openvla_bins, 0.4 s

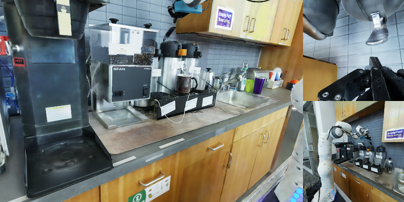R 135 -467 998, -17 33 93, -98 0 -18, 0. Camera 345, 6 -96 -29

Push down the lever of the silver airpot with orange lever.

129 165 131 129 129 129 0
